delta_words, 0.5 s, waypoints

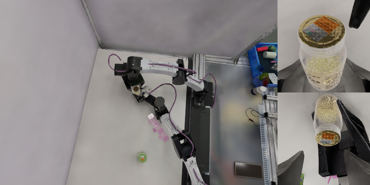R -20 912 291, -3 100 0, 91 3 40, 61. L -15 1004 291, -82 2 58, 58 1 82, 51. Camera 1044, 0 96 27, 100 0 0

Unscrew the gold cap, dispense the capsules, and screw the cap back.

R right 17 down 4 tipright 1 close 1 L right 29 up 5 near 1 tipaway 0 close 41
